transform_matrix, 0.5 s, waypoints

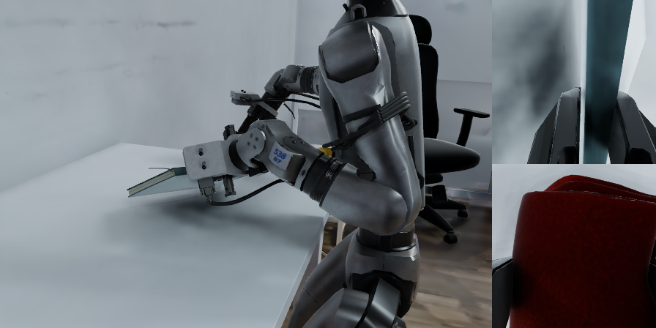R 286 -330 46, 46 34 -82, 57 -82 -1, 62. L 229 52 86, 76 -44 -48, 37 -31 87, 12. Camera -73 788 334, 29 -92 -28, -95 -31 3
right matrix: 0.679 0.574 0.458 0.286 0.466 -0.819 0.335 -0.330 0.567 -0.014 -0.823 0.046; gripper: 0.062
left matrix: 0.537 0.374 0.756 0.229 0.840 -0.313 -0.443 0.052 0.071 0.873 -0.482 0.086; gripper: 0.012

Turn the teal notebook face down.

right gripper: 0.021
left matrix: 0.560 0.465 0.686 0.222 0.825 -0.384 -0.414 0.047 0.071 0.798 -0.598 0.056; gripper: 0.041
